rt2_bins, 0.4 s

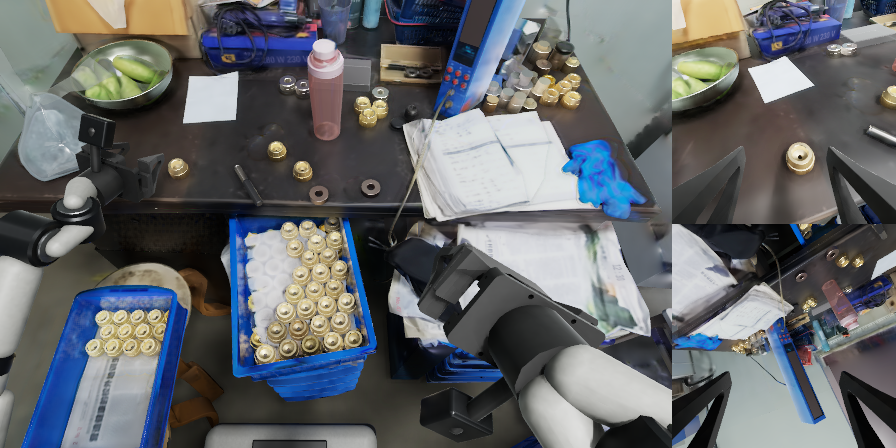R 275 -263 287, 77 -2 -63, 33 86 38, 89. L 600 228 106, 91 -23 -34, -29 -95 -12, 66. Camera 139 -118 619, 52 -1 -86, -1 -100 1

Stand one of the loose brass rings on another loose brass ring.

0 128 128 128 128 128 128 2 141 122 97 121 171 115 67
